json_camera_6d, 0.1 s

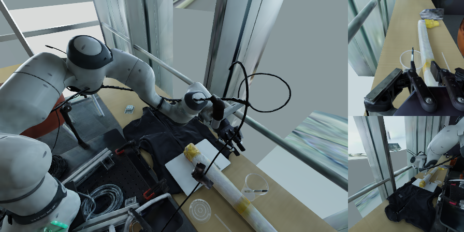R 274 146 679, 55 81 -19, -78 42 -46, 34. Camera 804, 0 -72 -69
{"arm": {"position": [0.274, 0.146, 0.679], "rotation": [0.292, -0.397, -0.870, -0.783, 0.422, -0.456], "gripper": 0.034}}

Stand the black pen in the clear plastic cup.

{"arm": {"position": [0.271, 0.147, 0.683], "rotation": [0.297, -0.386, -0.873, -0.782, 0.427, -0.454], "gripper": 0.034}}
